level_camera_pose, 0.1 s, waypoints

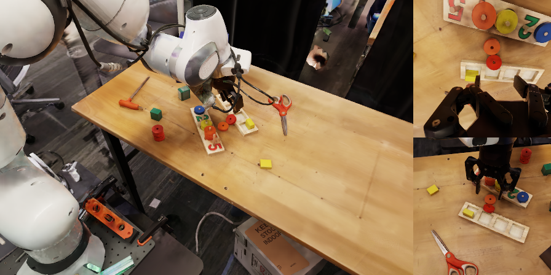R 76 610 681, 25 96 15, -51 0 86, 58. Camera 698, 0 75 67, 100 0 0
R519652420525596515449500586058

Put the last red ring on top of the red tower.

R520655421526595515449500586058
